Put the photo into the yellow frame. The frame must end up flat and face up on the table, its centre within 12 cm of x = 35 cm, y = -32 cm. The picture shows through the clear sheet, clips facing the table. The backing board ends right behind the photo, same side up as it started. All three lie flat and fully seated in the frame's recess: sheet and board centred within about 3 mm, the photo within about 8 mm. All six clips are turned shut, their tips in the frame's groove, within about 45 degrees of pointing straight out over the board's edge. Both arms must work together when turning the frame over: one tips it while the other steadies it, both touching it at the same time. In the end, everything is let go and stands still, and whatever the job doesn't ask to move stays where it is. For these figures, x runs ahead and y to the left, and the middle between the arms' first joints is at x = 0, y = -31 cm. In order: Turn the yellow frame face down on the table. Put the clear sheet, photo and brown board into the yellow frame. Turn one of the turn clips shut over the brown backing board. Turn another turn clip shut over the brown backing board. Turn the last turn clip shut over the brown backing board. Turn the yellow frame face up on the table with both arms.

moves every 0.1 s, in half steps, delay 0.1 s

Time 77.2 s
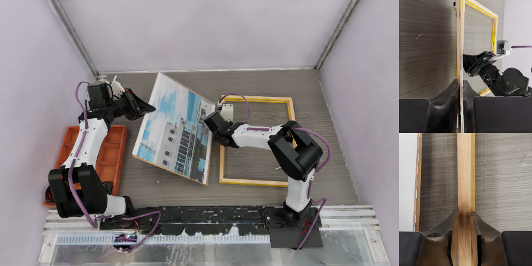C560 R520733381506570571600500492015 L453683381564546562560420498006

R492504458487486499490 L467404526513490549495
R488498453486482497490 L465422525510490548495
R473486438486468497490 L464434527508490553495
R460474421486454497490 L458444530507488560495
R452472418488442496490 L457452532507490566495
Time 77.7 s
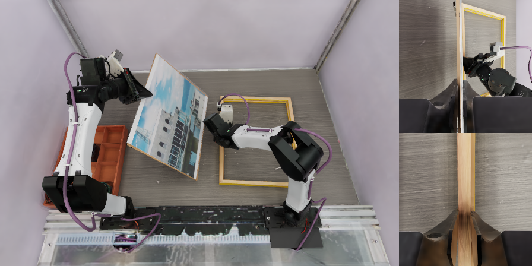C560 R519733379503571571600500496015 L454662382554555563575435492006

R450470427490434496490 L453452534510490569495
R452470444494432496490 L449462533513492570495
R454470456497430499490 L447472534514492572495
R456470455502428499490 L446480537514492574495
R457470452504426500490 L445482539517492575495
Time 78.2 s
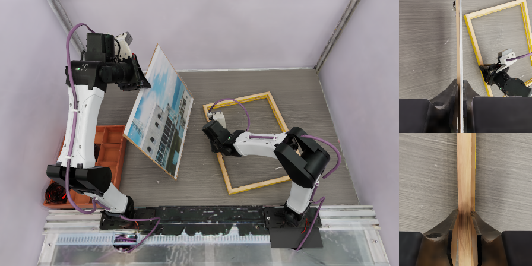C560 R512734368484576563597500525015 L455652382537569563591462487006

R459472445504426500490 L448486538518496568495
R462472442504424500490 L450488537521500563496
R466472436505424502490 L460490529520508550496
R468472431505424502490 L473488524522516539496
R472472423506424504490 L485486521522524528496
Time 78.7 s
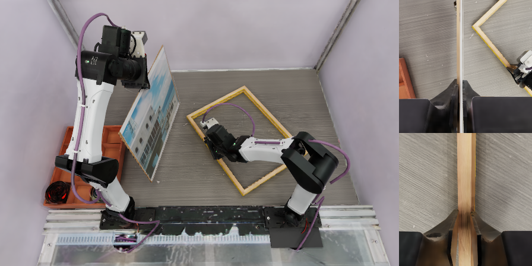C560 R509734359465577554583500555015 L455652380523576561597488478005

R474472418506424504490 L495484519523530521496
R478472412506424504490 L503482514523534515496
R481472409505424507490 L511482506522538513496
R483474403505424507490 L514476503523538510496
R488474399505426507490 L516476502525540509496
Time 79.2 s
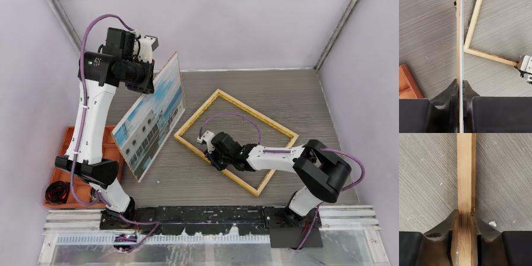C560 R508734346449577538560500580015 L460653377533577555590492458005

R490474394503426507490 L515480500523540508496
R493474389503426507490 L516484502523540508496
R494476388503432507490 L517484504523538508496
R495478386501438508490 L515486505523538508496
R492476410502452510490 L507484512523528508496
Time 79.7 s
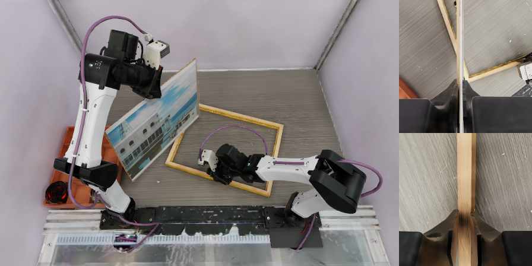C560 R509734328440578519529500596015 L466652371547575546577491437005

R497480428501454508490 L498484518522520506496
R498482441499454509490 L496484523522516506496
R499484453499456509490 L492482529524510506496
R498484456499456509490 L489482532524506506496
R496490463499462509490 L487482537524502506496
